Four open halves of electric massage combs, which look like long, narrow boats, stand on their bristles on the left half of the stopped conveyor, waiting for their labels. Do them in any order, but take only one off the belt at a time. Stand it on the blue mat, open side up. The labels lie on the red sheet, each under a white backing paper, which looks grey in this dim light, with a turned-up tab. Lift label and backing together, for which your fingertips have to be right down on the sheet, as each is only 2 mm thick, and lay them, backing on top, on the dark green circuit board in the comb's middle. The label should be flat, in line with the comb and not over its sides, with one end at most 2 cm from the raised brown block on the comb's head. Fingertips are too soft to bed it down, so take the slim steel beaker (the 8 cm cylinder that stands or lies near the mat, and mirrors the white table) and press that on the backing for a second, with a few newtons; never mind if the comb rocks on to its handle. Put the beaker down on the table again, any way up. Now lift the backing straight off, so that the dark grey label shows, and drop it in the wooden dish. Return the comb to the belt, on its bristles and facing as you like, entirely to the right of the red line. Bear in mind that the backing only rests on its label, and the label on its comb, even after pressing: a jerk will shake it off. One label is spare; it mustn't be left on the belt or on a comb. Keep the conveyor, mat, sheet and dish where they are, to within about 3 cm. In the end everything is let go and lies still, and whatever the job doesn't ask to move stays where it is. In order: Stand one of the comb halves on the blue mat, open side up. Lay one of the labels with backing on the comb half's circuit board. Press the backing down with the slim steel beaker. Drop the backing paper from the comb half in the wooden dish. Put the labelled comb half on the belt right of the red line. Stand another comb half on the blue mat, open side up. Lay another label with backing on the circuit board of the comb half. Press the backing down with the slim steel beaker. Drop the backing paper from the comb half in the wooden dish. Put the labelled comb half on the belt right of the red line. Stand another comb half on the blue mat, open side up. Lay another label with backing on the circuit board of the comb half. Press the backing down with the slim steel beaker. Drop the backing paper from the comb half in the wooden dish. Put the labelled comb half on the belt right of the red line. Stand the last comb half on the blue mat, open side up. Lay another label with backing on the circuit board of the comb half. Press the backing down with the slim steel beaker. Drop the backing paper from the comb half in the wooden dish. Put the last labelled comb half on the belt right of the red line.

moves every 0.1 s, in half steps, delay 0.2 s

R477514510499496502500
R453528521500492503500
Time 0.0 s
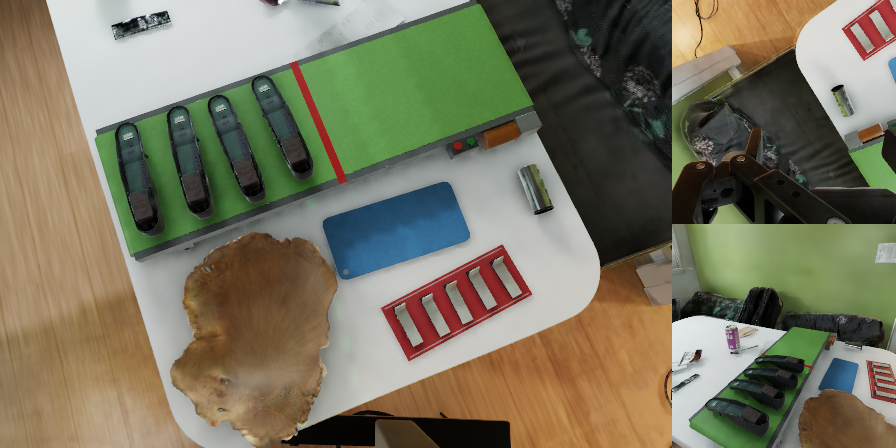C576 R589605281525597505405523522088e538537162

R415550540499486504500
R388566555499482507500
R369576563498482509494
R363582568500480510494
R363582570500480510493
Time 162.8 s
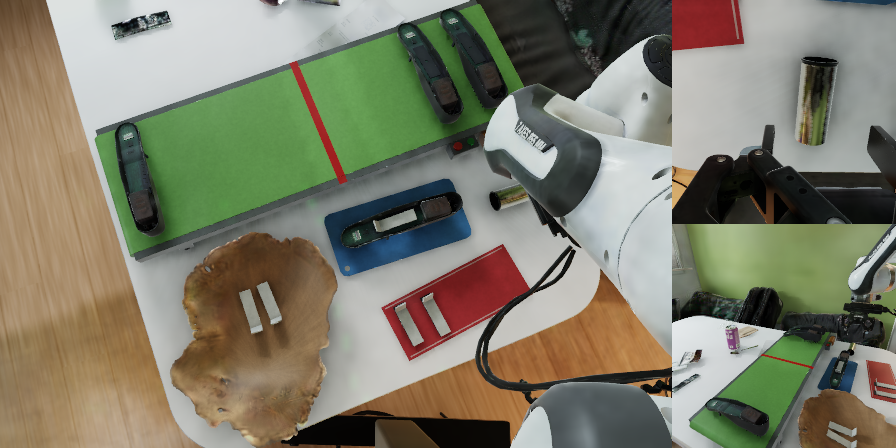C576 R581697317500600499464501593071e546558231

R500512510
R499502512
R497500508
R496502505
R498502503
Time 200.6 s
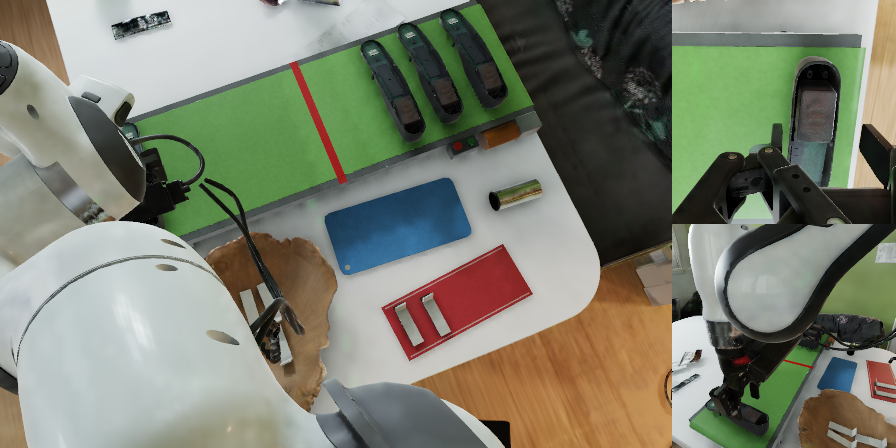C576 R428683305500600500407500463061e499566223

R504494495
R504496495
R502498497
R502500497
R502502497
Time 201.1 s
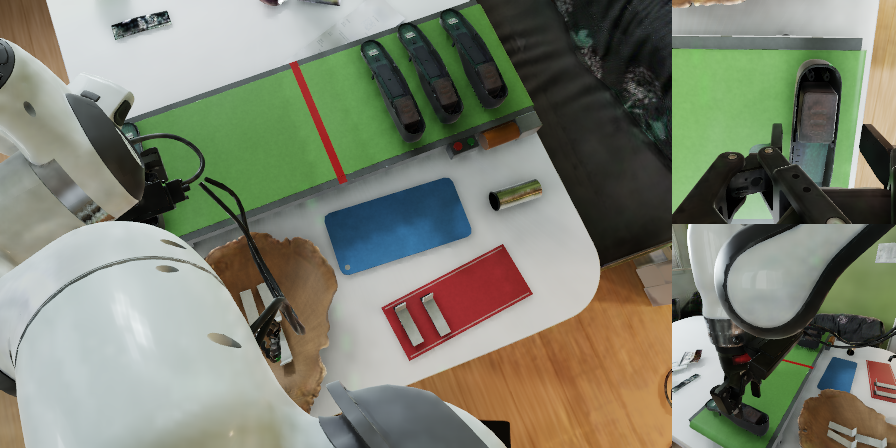C576 R428682305500600500407500463061e499566223

R502502497
R502502497
hold
hold
hold
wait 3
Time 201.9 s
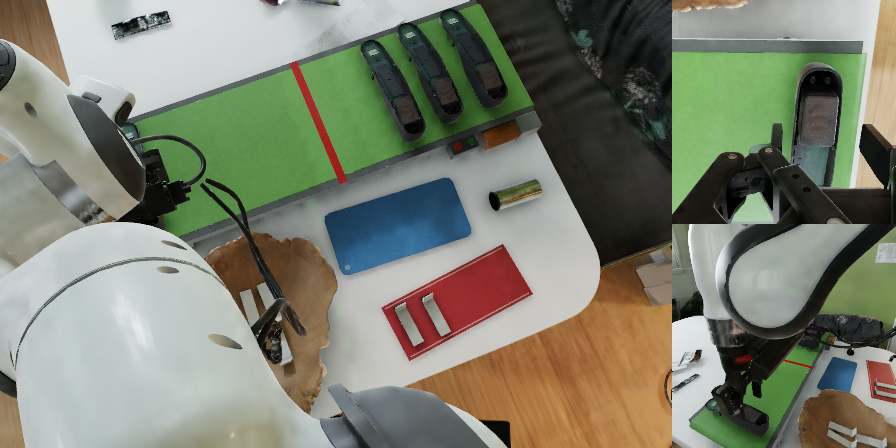C576 R429682304501600499407500463061e499566223

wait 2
R499516502
R499528502502502501500
R498548503
R496562505502504501500
R494568508
R493568509
R491550511
R491532511
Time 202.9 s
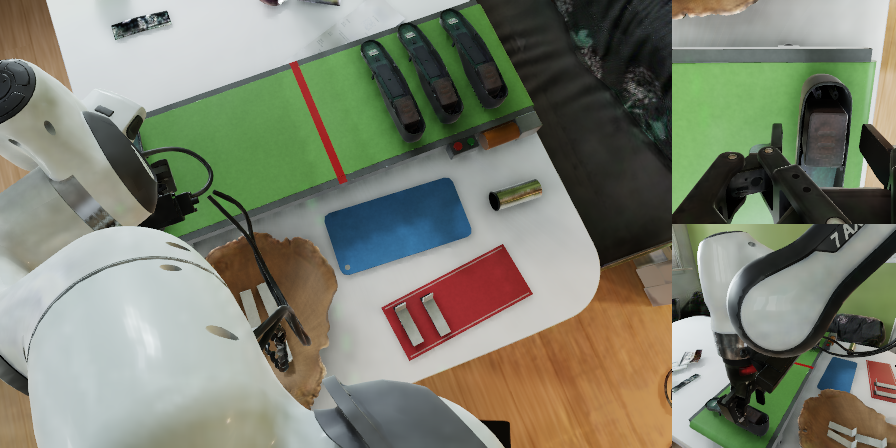C576 R430689303501600499407500464061e499567224

R490518513
R490510513
R490508513502502501460
R490508513502502501460
R491508511502500501460
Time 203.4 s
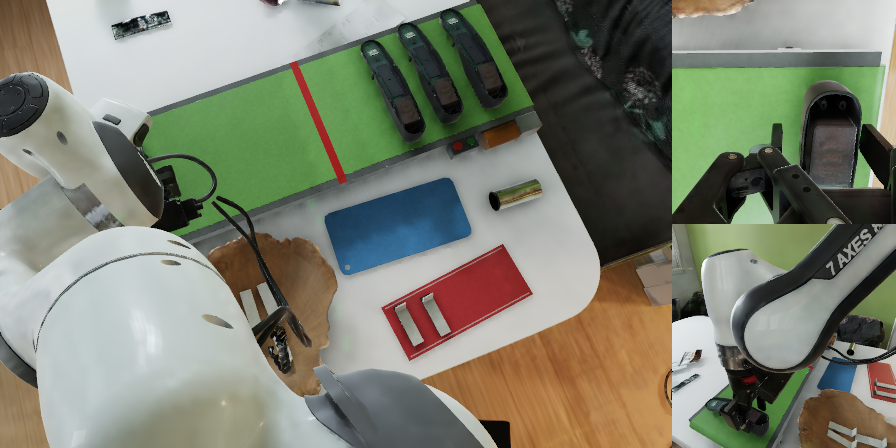C576 R430693303501600499406501465059e498569225

R491508511500500500460
R493508509500500500460
R494506508500500500460
R496484505500500500460
R499462502
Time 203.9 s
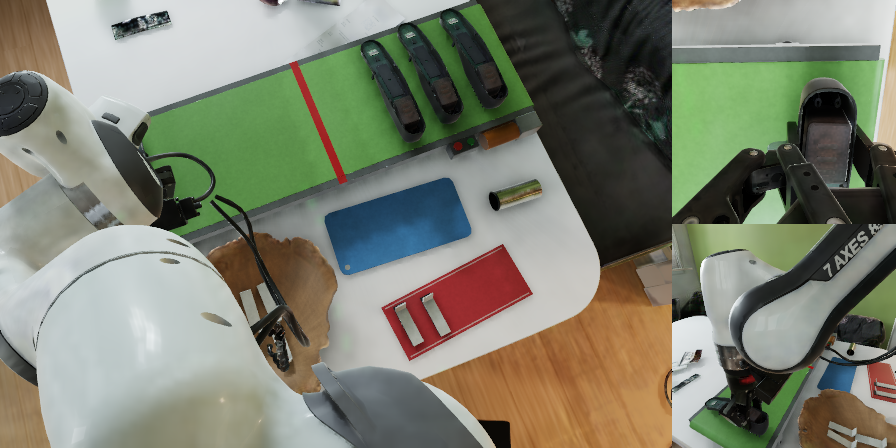C576 R429693304500600500406500465040e497569225

R502418501
R507376498
R549366493497484498490
R590372487497470498490
R634412481497452498490
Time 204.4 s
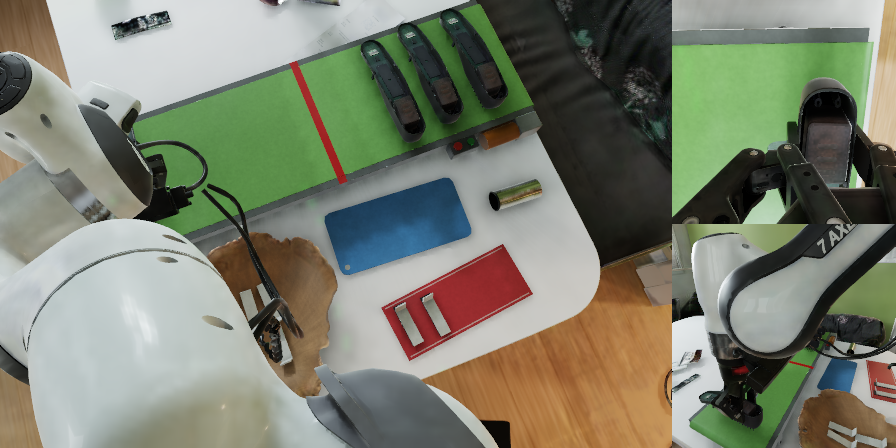C576 R427685307499600501406500465040e499568224

R665452475496442499490
R680478466494436498490
R679488463497432500490
R672488460499430502490
R666486460499430502490
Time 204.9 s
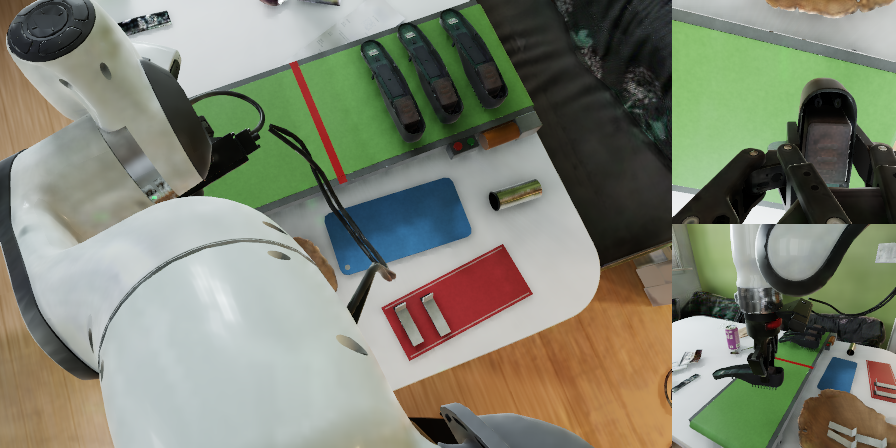C576 R450674311501600500420500441040e510557221

R663484461502430501490
R661482461502430501490
R661484461502430501490
R659484463500430503490
R658484464500432503490
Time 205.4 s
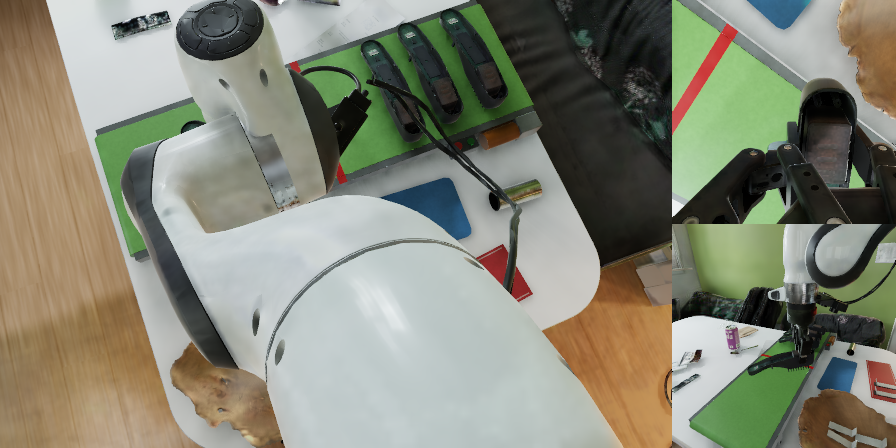C576 R482676311501600499450500413040e523550218

R656484467500432503490
R654486469502432504490
R650486471502432504490
R650488471502432504490
R648490471502432504490
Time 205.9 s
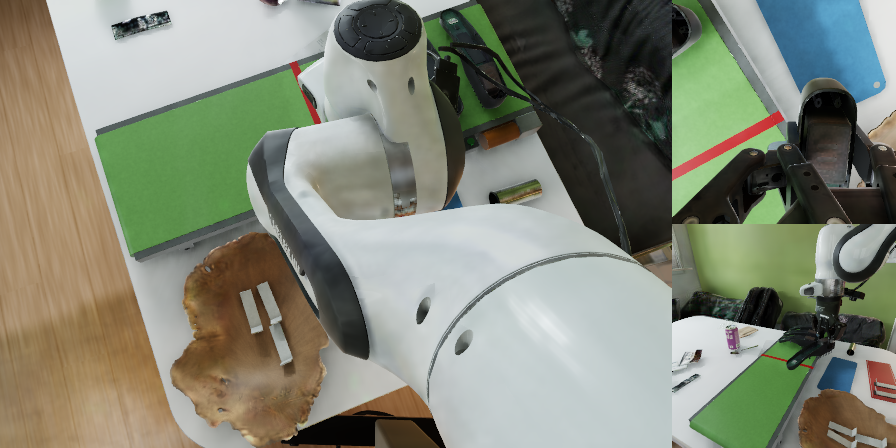C576 R513676311502600499489499401040e532546215

R623516473502440504490
R599542474501448506490
R554576474501466506490
R520602478501480506490
R498604483501488506490
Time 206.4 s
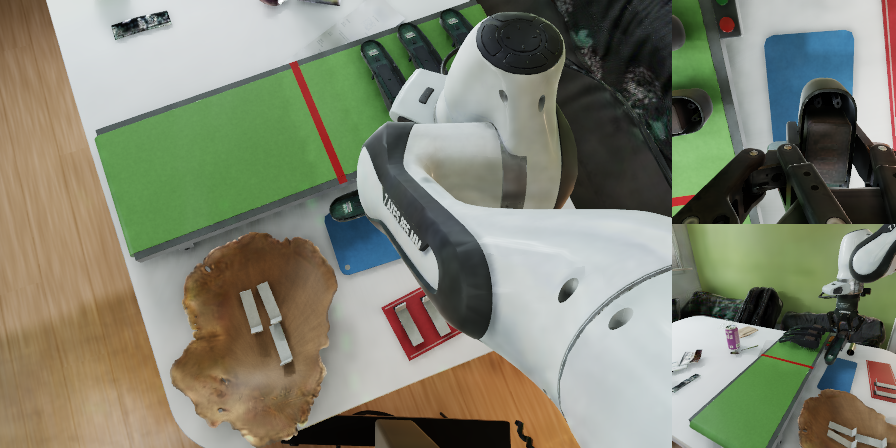C576 R540680311502600499525499403040e539546215

R490594484501492506490
R489572489502494504490
R490554490502496504490
R491536493
R492522494
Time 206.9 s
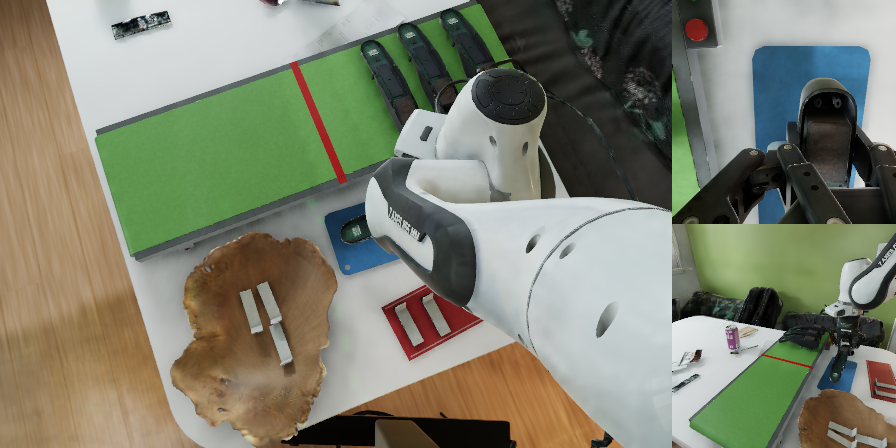C576 R542699309502600499531498405040e540552225

R492514497
R492512497
R494504498
R492500497
R492498497
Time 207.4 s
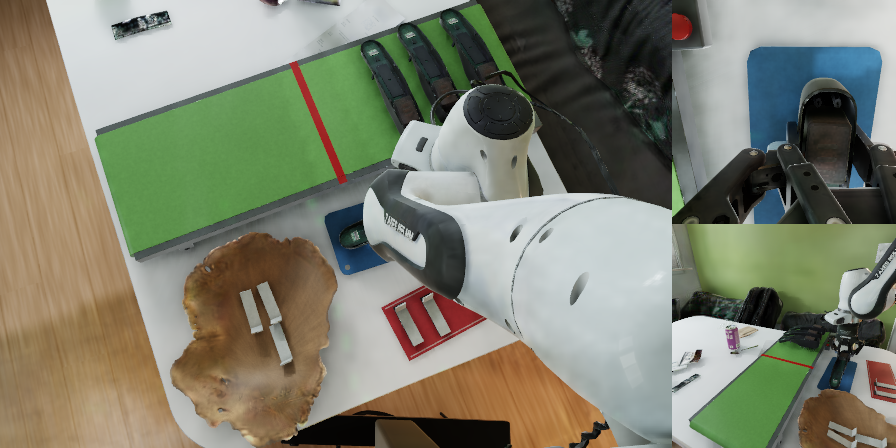C576 R542705309502600499531498405040e540555229

R494498495
R494498495
R494498495
R494498495
R495498493
R498498493
R498498493
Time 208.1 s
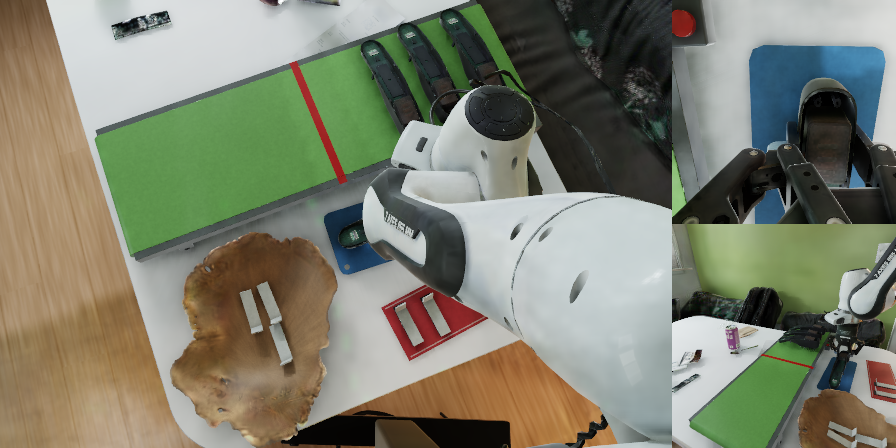C576 R542705309501600500532499405040e540556229

R498498493
R498498493
R498498493500500500518
R498496493500500500518
R498496493500500500518
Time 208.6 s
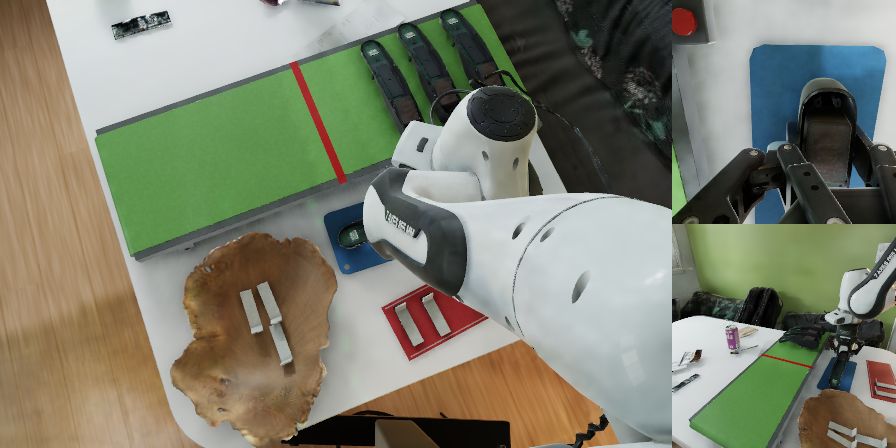C576 R541705309500600500532500405040e540556229

R501494496500500500512
R504472501
R506452502
R505428494
R504412482
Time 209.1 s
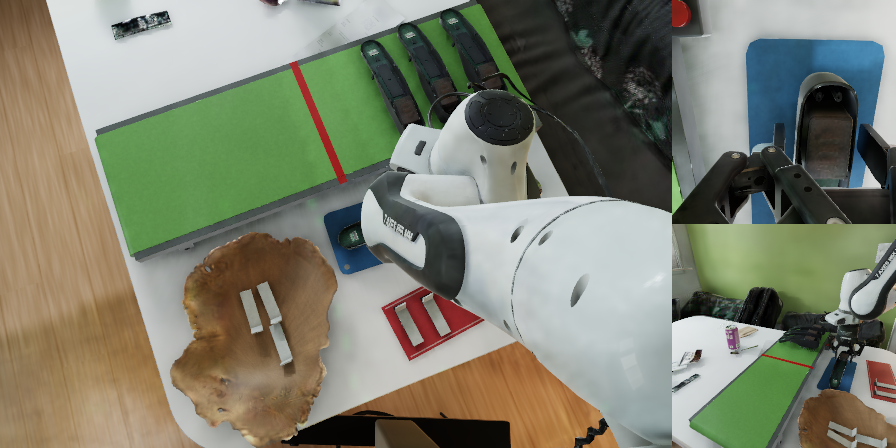C576 R541704308500600500532500405058e540555228

R500422467497522498500
R500440454497542495500
R501464440497564490495
R499482430497574488495
R500492426496580486493
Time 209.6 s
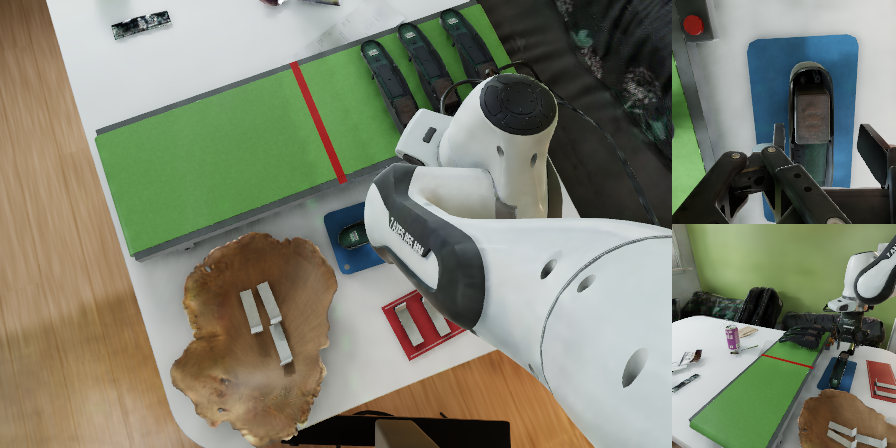C576 R541693306500600502521502402057e540548219

R500496426497582485500
R503494428497584485494
R504494430497584485500
R504492430495584483495
R506492428492582484500
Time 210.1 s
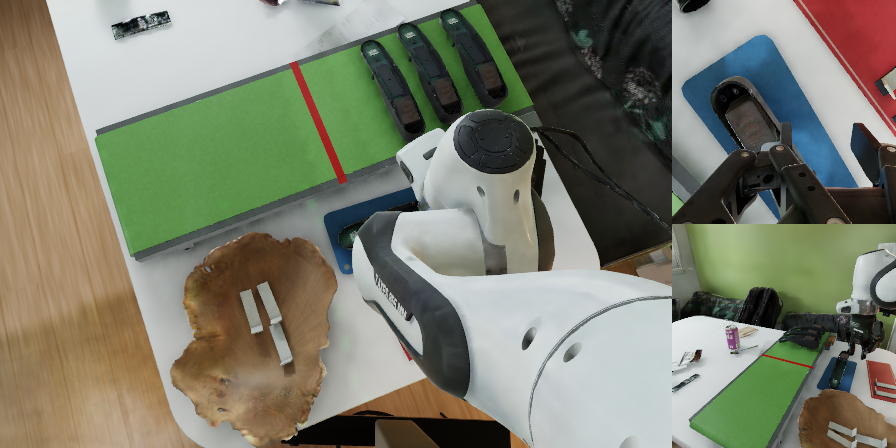C576 R539692293506600497472499404047e538545212

R506494431491582485495
R506496434491584485500
R510502439490582487495
R511508445490578487500
R512528446492556491500
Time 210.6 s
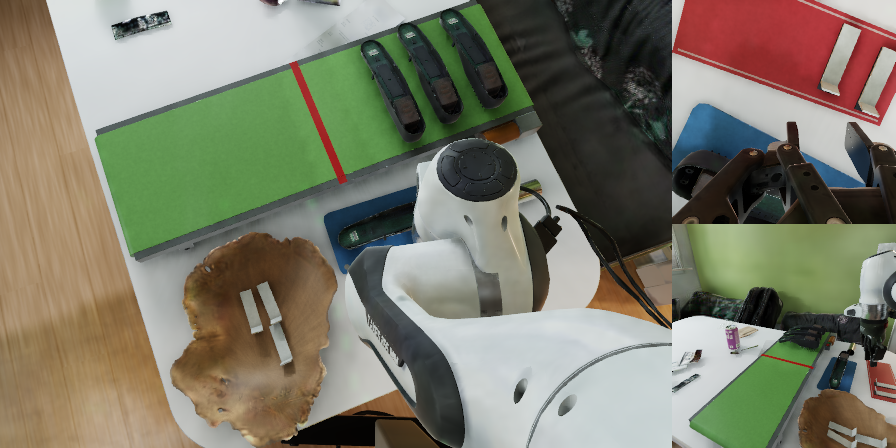C576 R539694280509599488428498431040e537543208

R512544449495534493500
R515562456497518495500
R517578465498510496500
R517582475498508496500
R519582482499506494500
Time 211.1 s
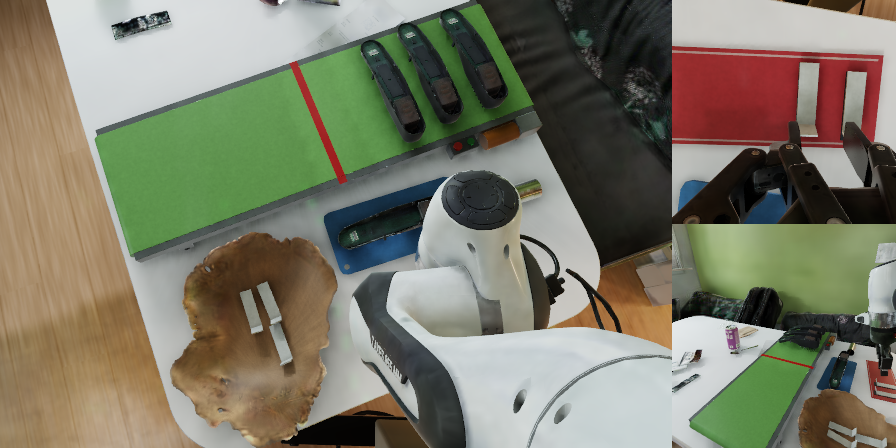C576 R540699269508598483413498452038e537543209

R517560495501506496500
R515538504500506497500
R511518509500506497500
R510508513
R508506516
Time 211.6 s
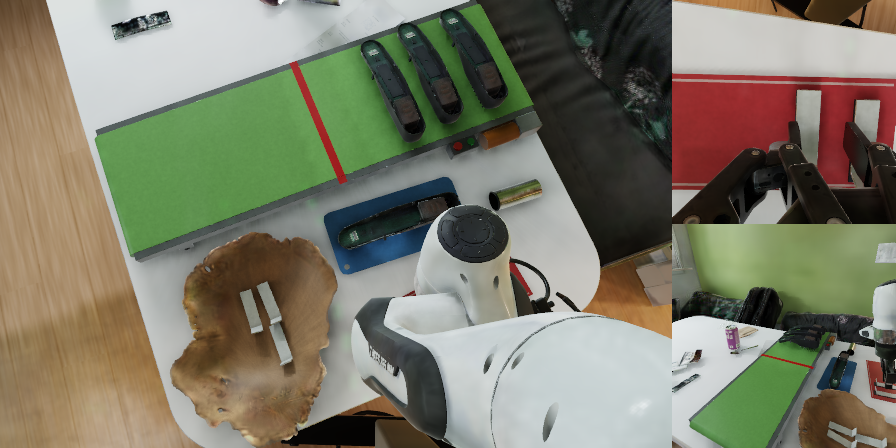C576 R542710264508598482412498453038e536547216

R506506515
R507506513
R507506511
R505506507
R503504502
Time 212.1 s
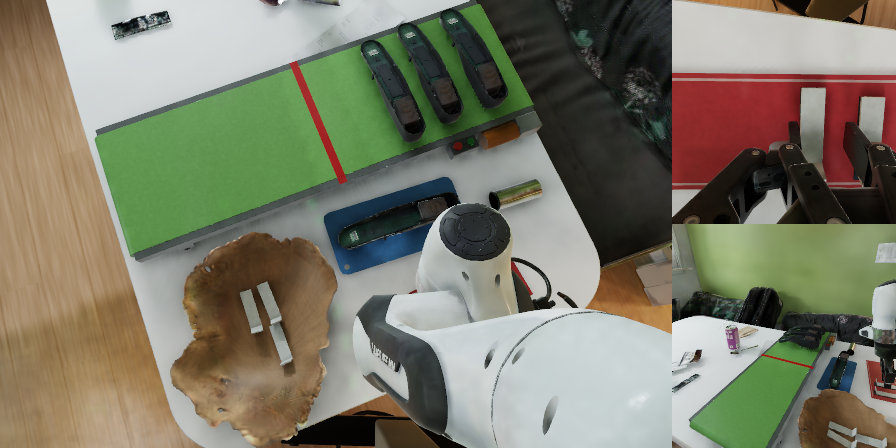C576 R542710266508598482411499454038e536547217

hold
hold
hold
hold
hold
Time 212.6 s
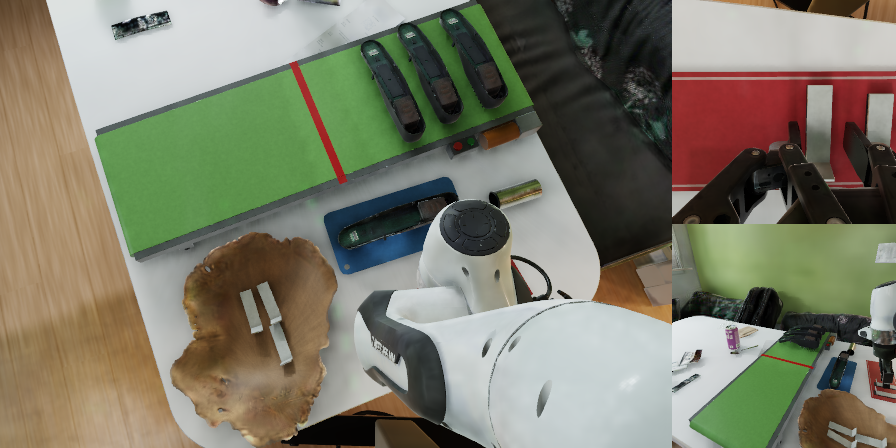C576 R543711266508598482411499455038e535548219

hold
hold
hold
hold
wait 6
R501502498500500500495
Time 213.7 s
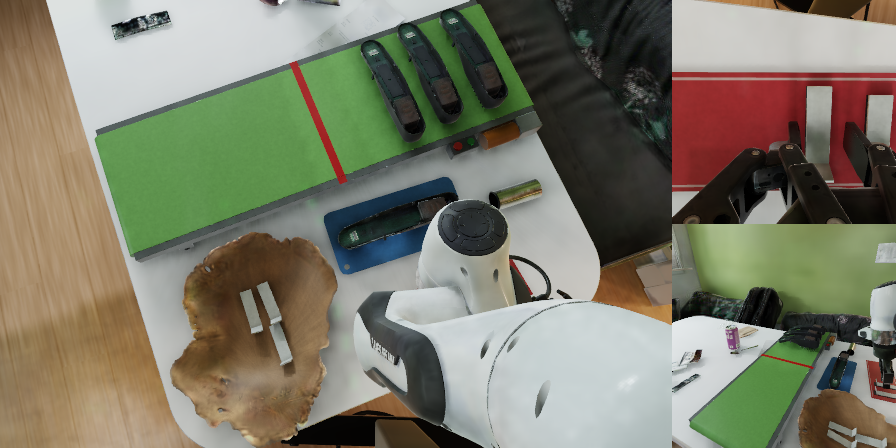C576 R543711266509598482411500455038e535548219

R502506497500498500495
R502510497
R502512497
R502516497
R502520497
R502522497
R501526498
R500526500
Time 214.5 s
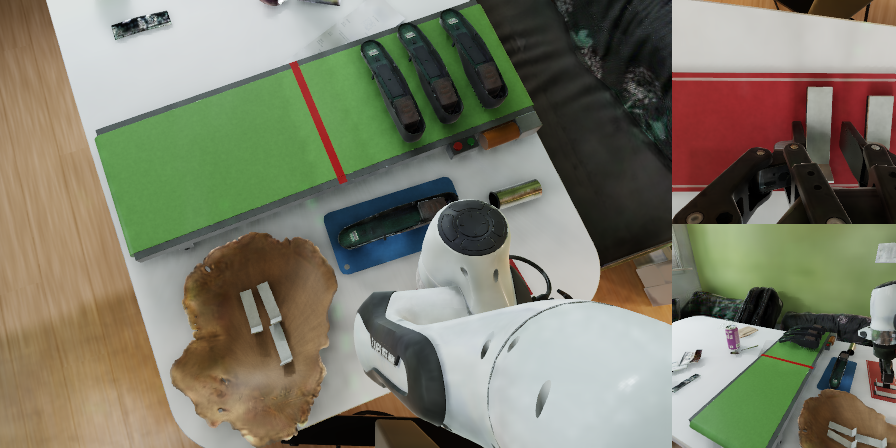C576 R543711266509598482411500454033e535548219

R500528503
R501524506
R499522507
R499520507
R498518509
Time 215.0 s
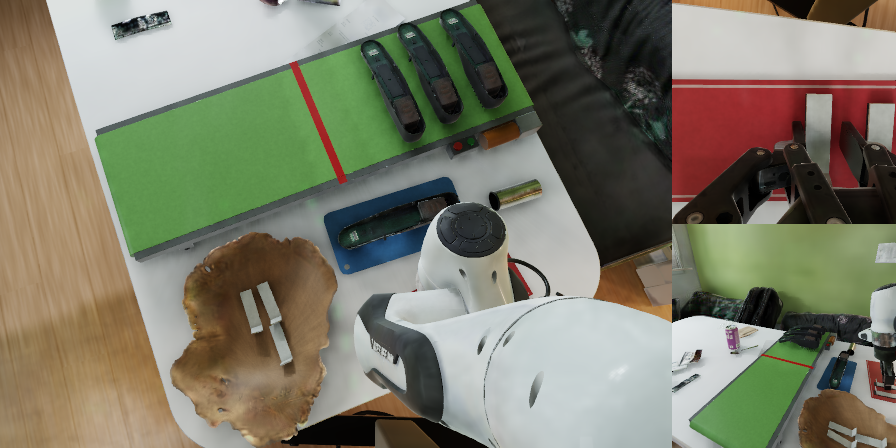C576 R543713265509598481411499454033e535549220

R498518509
R499518507
R500500500500500500500
hold
hold
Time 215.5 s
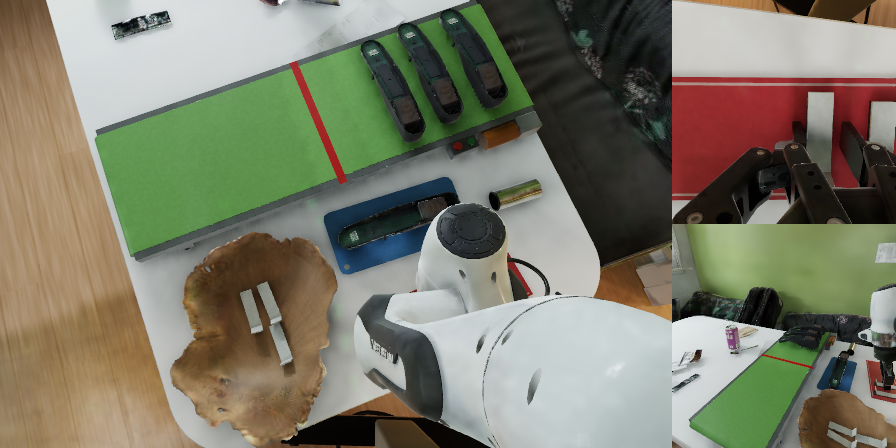C576 R543713265509598481411500454033e535549220

hold
R500500500500500500467
R500502500500500500467
R498502499500500500469
R498504496500500500479
R499504494500500500482
R499504494500500500482
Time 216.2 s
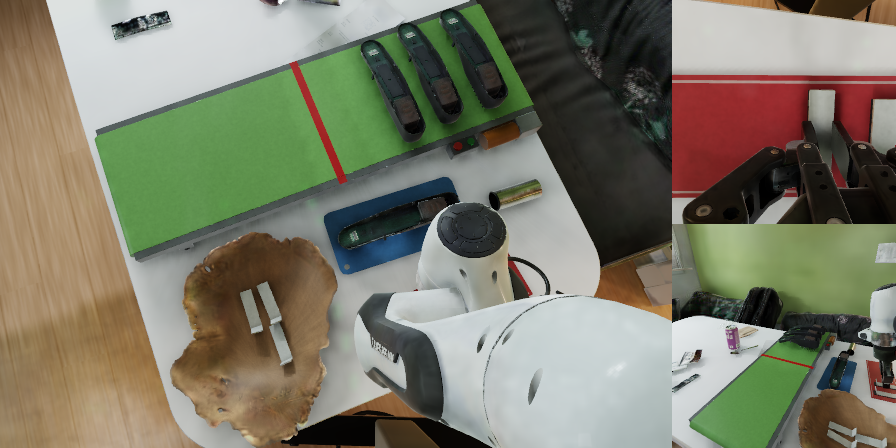C576 R543713266509598482411500454018e535549220

R499504494500500500482
R499504494
R499504494
R499504494
R499504494
R499504494
R499502494
R498502496
R498502496
R500500500
hold
R500498500
R500496500
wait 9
R500480500
R500466500
R500436500498488499490
R501406498497478498490
R499384504495458496490
R498372506495440496490
R487390523492428497490
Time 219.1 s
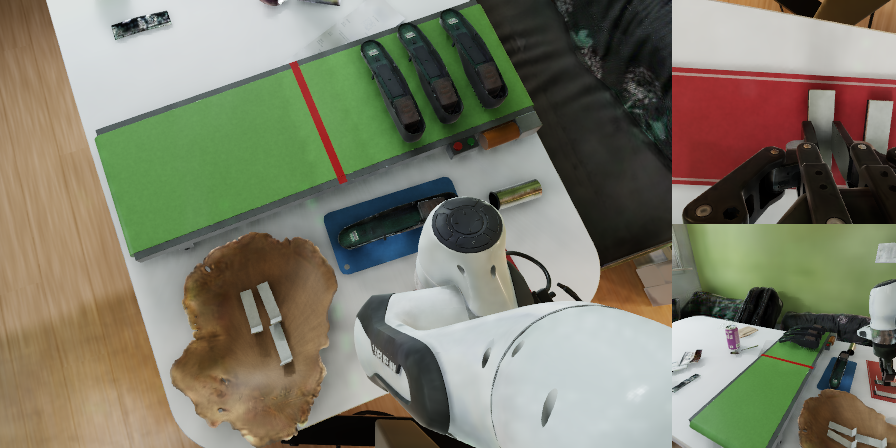C576 R543708266512597481415500448018e536547216

R477412535492422497490
R464442556492418494490
R455464577492418491490
R449476590492418491490
R450484598491418488490
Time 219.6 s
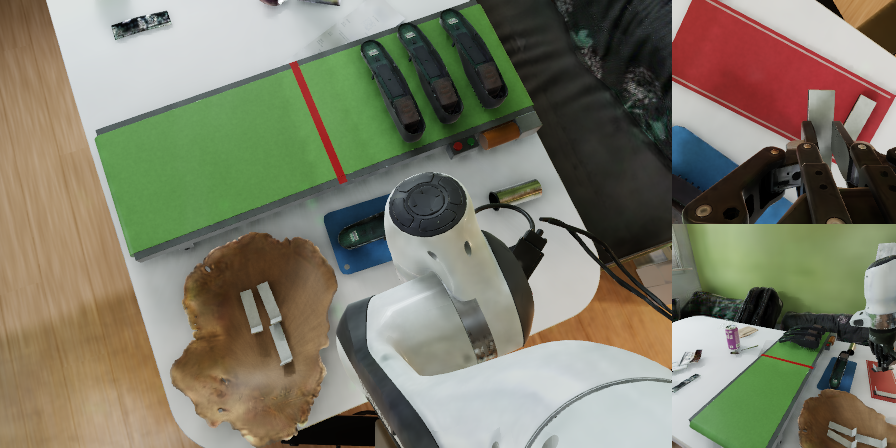C576 R539694272523596487446501416018e536542206

R452490602493418487490
R454494607494418485490
R455498605494418485490
R455500605496418486490
R468514592497434488490
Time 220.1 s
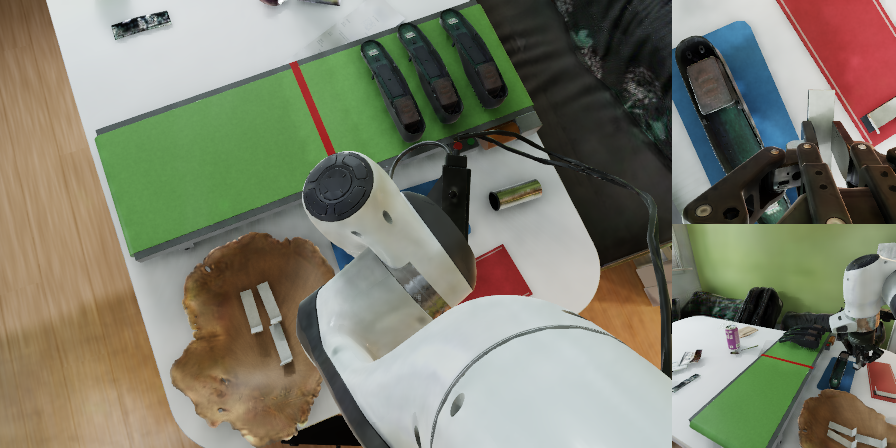C576 R529692287534594500496502400018e531544211

R480528581499448492490
R496538560498468496490
R505542545498482499490
R510526536498490499490
R511510531501494498490
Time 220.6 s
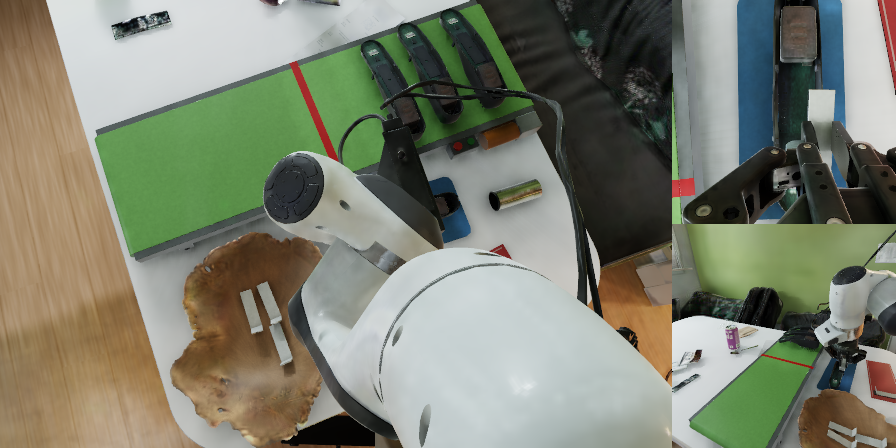C576 R523699299537592511531499405018e527550219

R509496530
R506488528
R506484525
R506486525
R505488519
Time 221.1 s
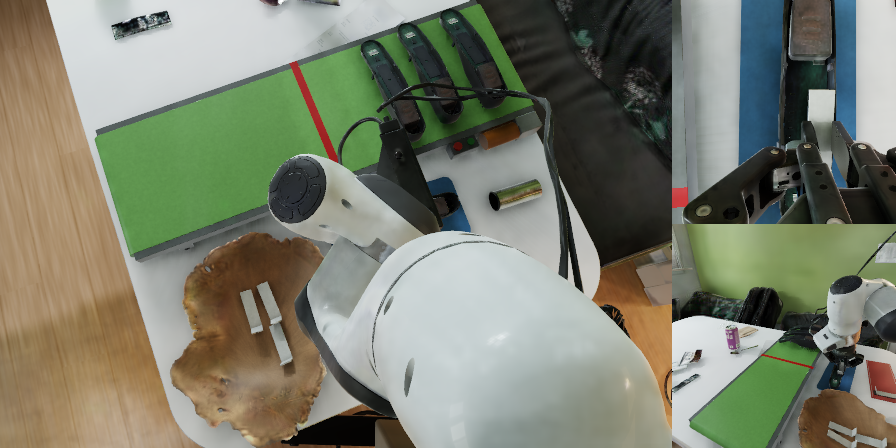C576 R524701300537592511532499405018e527552222

R504492514
R502496504
hold
hold
hold
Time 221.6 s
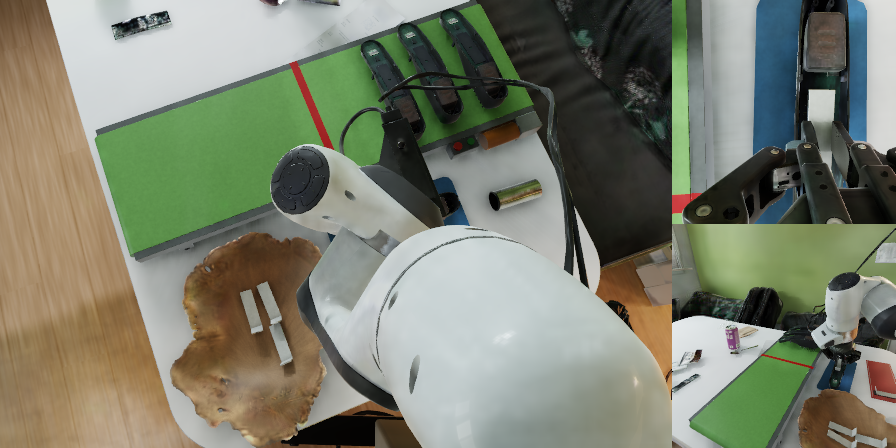C576 R524700303537592513533500406018e527552222

R502506497
R504514498
R507520498499502502490
R508526499
R506522499
R503514502
R500508503
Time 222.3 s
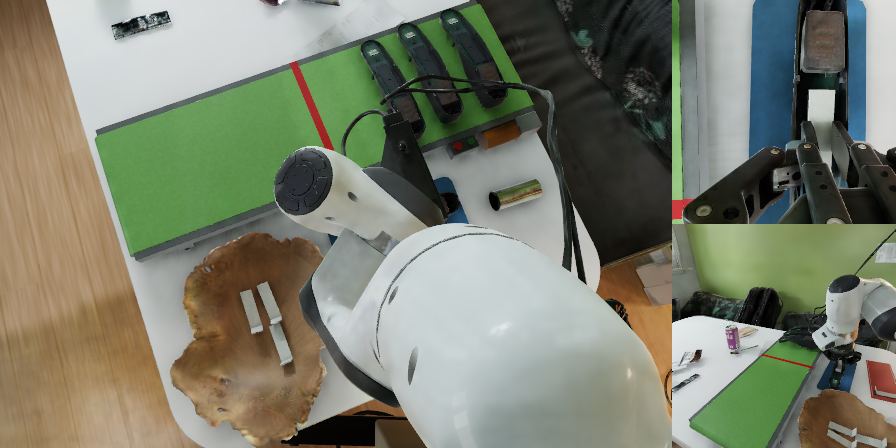C576 R525702302537592512533499406018e527553223

R501504506
R501504506
R501504506
R500504503
R500504503
hold
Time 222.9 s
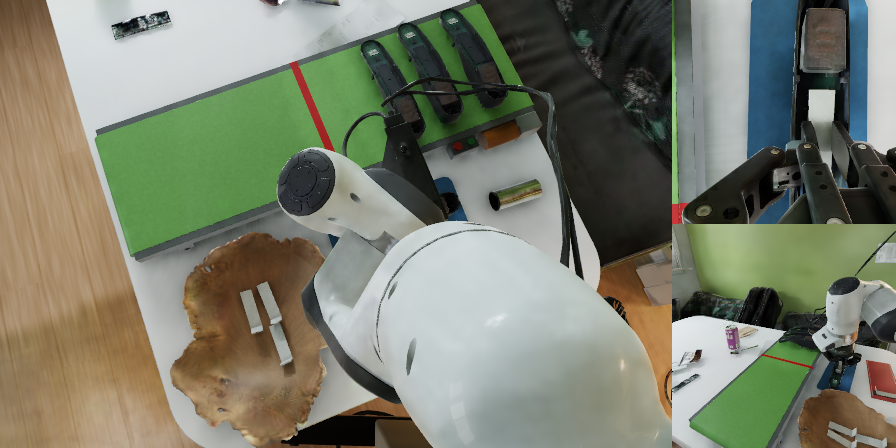C576 R525703303537592512533499406018e526553224

hold
hold
hold
hold
R498498499500502500514
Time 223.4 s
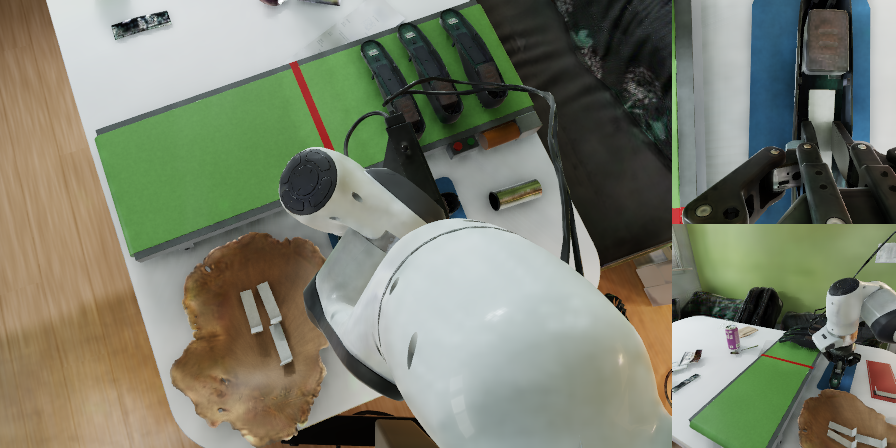C576 R526703303537592512533500405018e527554225

R498498499500502500514
R498498499498502499514
R500498497498500499507
R500480497
R502460497
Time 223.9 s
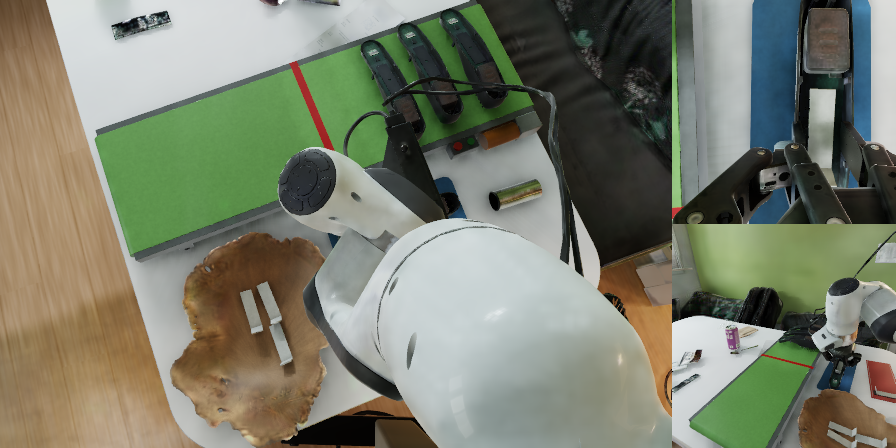C576 R525703303537592512532500405032e527554224

R511436499
R520414498
R534418496496536505500
R543432493495570509500
R555456495494594513508
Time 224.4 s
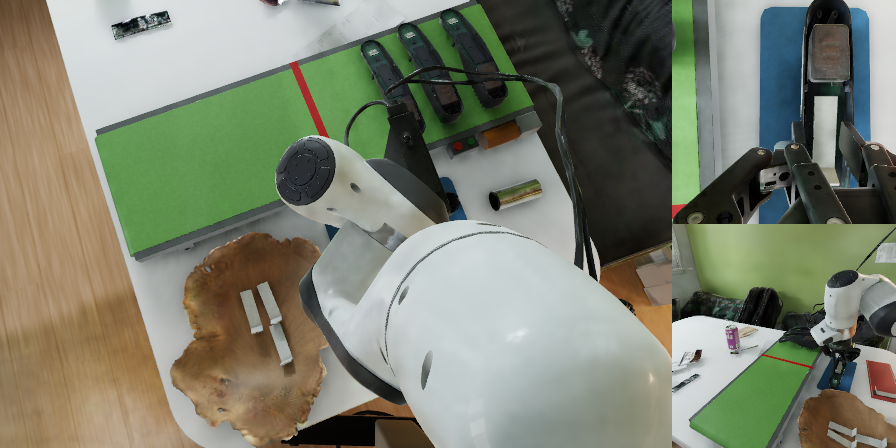C576 R526697305537592512529501404032e528552222

R560476501496606515508
R563492507499612514510
R564502512502616514500
R564508515503618512507
R563508517506618512500
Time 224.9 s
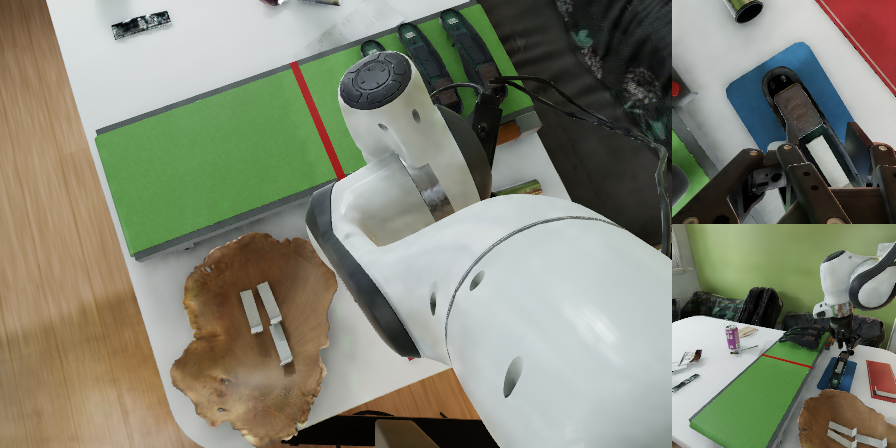C576 R538689306530595491469501405042e533550221

R562506518507618511508
R559504519508616509500
R559502519508616509507
R558502517509616507500
R559500519511618506507
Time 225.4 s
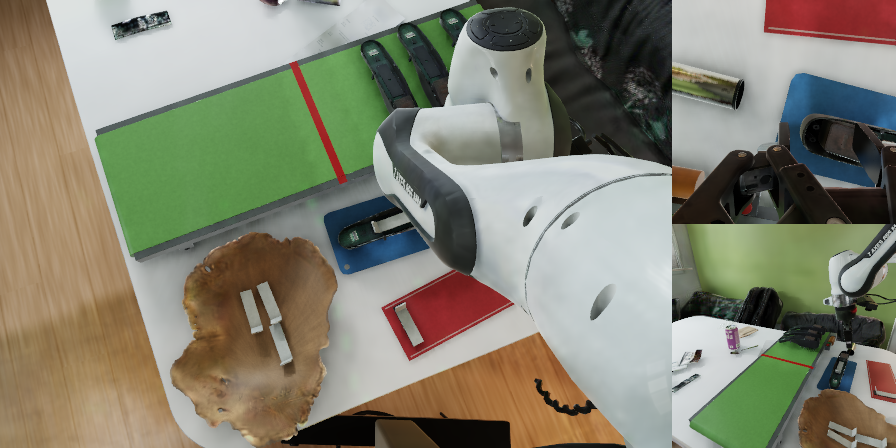C576 R552691309511598482412501453052e538553226

R561500520512618501500
R561502523513618500508
R560502524514618498500
R561504525514618496507
R563504524513616493500
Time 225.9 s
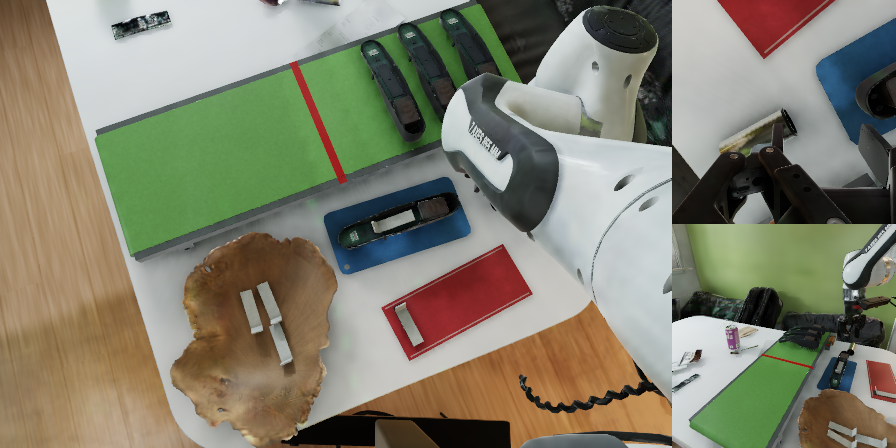C576 R565691312497599487404501528061e543555228

R558508520510616490507
R552512518509618489500
R542532515507592491505
R532548515505564494500
R517562511502536497500
